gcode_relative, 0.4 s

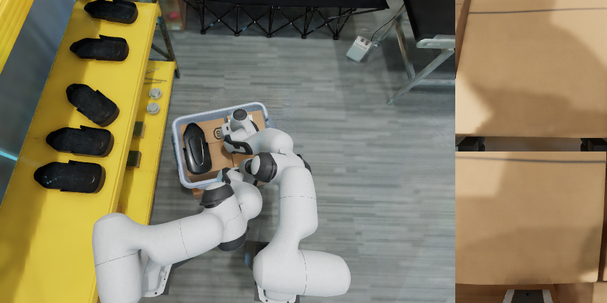R 641 -69 -209, 4 2 -100, -27 96 1, 0. L 449 -123 -223, 23 6 -97, 27 -96 0, 70. Camera 72 -49 1120, 33 2 -94, 6 -100 0

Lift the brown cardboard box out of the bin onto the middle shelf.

T1 G91 G1 X-0.4 Y-5.4 Z-10.1 A0.0 B0.1 C0.0 S0.0
T2 G91 G1 X-0.1 Y0.0 Z-0.1 A-0.1 B-1.0 C-0.1 S70.2
